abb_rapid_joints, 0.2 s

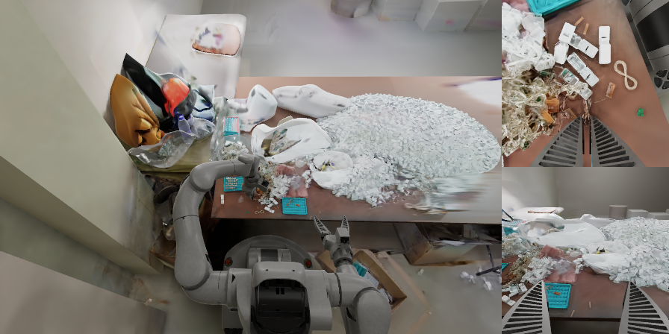R joints -144 5 8 -167 4 -25 7, 349 -260 198, 92 0 -39, 0 -100 -1, 119. L joints -28 17 131 -75 -35 20 -53, 548 94 17, 0 0 -100, -91 42 0, 9. Camera -131 50 1296, 57 3 -82, 2 -100 -3
T_ROB_R: MoveAbsJ [-144.4,4.8,8.1,-166.8,4.0,-24.9,7.0], vmax, fine, tool0;
T_ROB_R: g_MoveTo 118.7;
T_ROB_L: MoveAbsJ [-27.8,16.7,130.9,-74.8,-34.6,20.1,-53.2], vmax, fine, tool0;
T_ROB_L: g_MoveTo 9.2;

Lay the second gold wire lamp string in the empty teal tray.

T_ROB_R: g_MoveTo 119.3;
T_ROB_L: MoveAbsJ [-27.8,16.7,130.9,-74.8,-34.6,20.2,-53.2], vmax, fine, tool0;
T_ROB_L: g_MoveTo 0.0;
